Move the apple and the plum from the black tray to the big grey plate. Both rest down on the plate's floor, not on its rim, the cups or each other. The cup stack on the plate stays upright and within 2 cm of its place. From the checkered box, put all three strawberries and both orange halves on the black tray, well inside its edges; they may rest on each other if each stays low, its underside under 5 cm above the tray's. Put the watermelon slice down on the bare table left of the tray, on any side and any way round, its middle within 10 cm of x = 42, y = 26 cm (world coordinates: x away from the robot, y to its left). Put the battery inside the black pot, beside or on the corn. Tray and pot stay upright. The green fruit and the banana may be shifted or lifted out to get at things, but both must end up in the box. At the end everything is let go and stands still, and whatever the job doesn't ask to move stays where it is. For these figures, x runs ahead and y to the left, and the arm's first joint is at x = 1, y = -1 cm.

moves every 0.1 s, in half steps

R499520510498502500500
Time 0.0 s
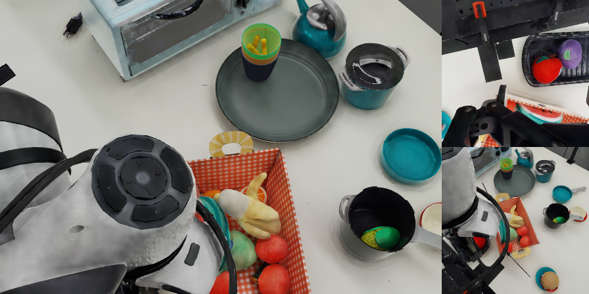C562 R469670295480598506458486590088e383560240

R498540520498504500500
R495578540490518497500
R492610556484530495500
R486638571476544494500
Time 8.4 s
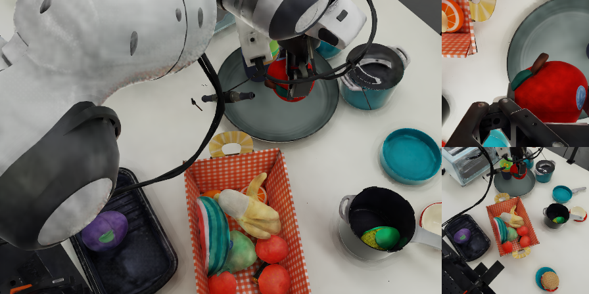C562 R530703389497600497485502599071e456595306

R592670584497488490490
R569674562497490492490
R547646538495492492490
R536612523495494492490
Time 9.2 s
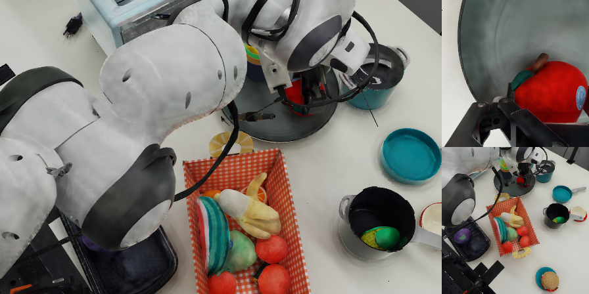C562 R539733398498600498482501598071e463628315

R510512499493498493517
R508512497493498493517
R508514495493498493517
R506514494493498493511
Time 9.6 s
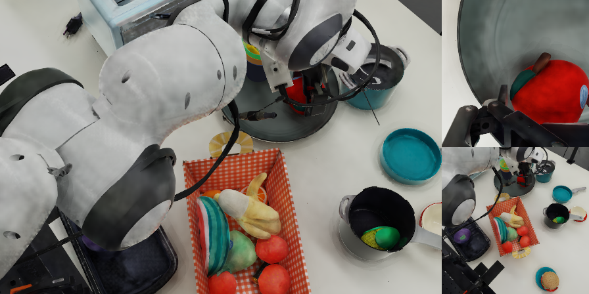C562 R540732399499600498481502598086e463629316

R504514496494498496500
R502510498
R502506498
hold
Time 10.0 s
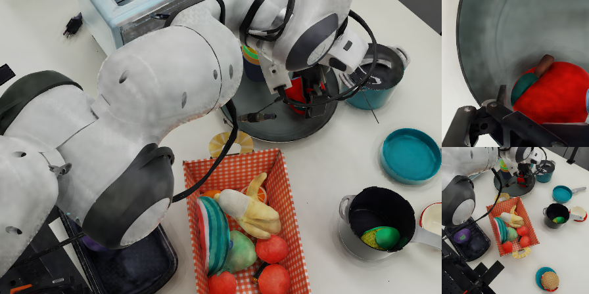C562 R540735398501600496480505598088e462631317

hold
hold
hold
hold
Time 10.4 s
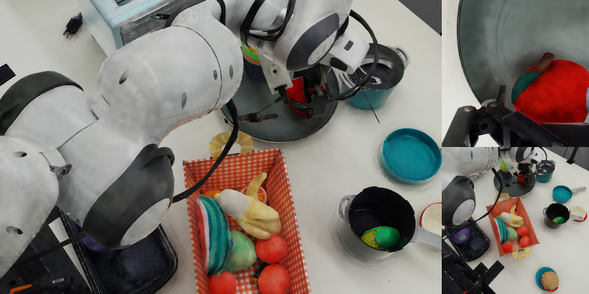C562 R541734398501600495480505598088e462632317

hold
hold
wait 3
R496474500
R496450502
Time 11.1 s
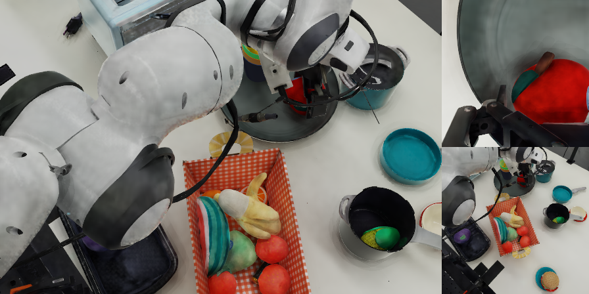C562 R541734398501600496481505598088e462630316

R484404495
R471364488500498502500
R431362458498494504500
R426394452496494506500
